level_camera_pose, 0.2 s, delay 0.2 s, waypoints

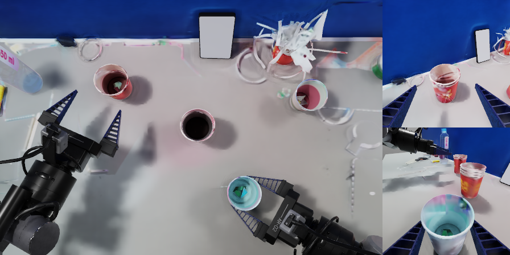R 107 790 -59, -85 21 48, 50 1 87, 70. L -209 741 131, 40 21 89, 91 0 -41, 103. Camera 857, -1 99 11, 100 1 0
R527698235415521548550501587070 L448685283540521589591500459103

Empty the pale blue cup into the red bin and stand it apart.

R520681241416520551555524580068
